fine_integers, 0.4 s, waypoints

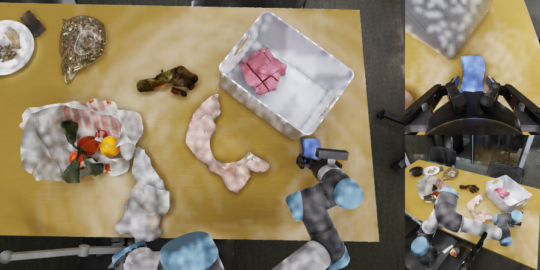R 579 -485 25, 43 3 -90, 7 -100 0, 72. Camera 420 -98 1050, 17 2 -99, 16 -99 1
57852,-48463,2531,-30443,-1133,-6973,7170

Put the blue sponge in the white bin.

57851,-48462,2529,-30436,-1125,-6974,864
